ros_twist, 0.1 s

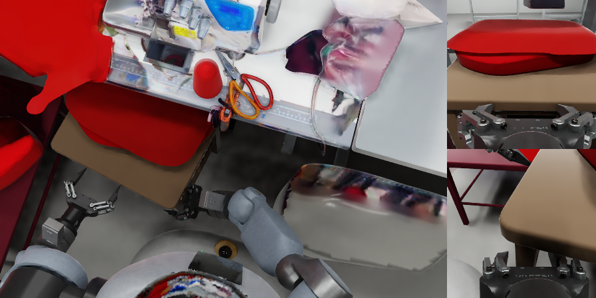R 229 190 -336, -8 75 -66, 99 10 1, 66. L 230 367 -243, 87 -16 -47, -18 -98 0, 103. Camera 129 -4 1173, 18 5 -98, 28 -96 0

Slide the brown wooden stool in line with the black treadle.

right_twist: {linear: {x: 0.000, y: 0.000, z: 0.000}, angular: {x: 0.00, y: 0.00, z: 0.00}}
right_gripper: {position: 0.024}
left_twist: {linear: {x: 0.000, y: 0.000, z: 0.000}, angular: {x: 0.00, y: 0.00, z: 0.00}}
left_gripper: {position: 0.103}
